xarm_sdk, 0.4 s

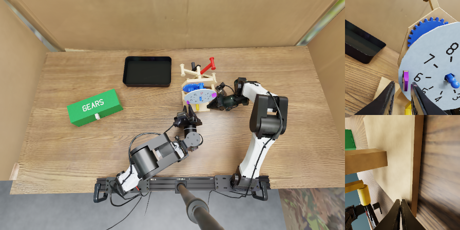R 377 -154 24, -3 81 -58, 3 -58 -81, 0. L 332 -32 130, 100 6 0, 5 -86 50, 20. Camera 33 34 893, 33 1 -94, -1 -100 -1
right.set_servo_cartesian([377.2, -153.6, 23.9, -125.5, -0.3, 2.5])
right.set_gripper_position(0)
left.set_servo_cartesian([332.3, -31.7, 130.0, 90.3, -59.7, 93.3])
left.set_gripper_position(193)

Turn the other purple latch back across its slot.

right.set_servo_cartesian([362.5, -156.1, -2.0, -129.8, 2.9, 4.5])
right.set_gripper_position(4)
left.set_servo_cartesian([346.8, -35.5, 130.9, 89.9, -59.7, 93.2])
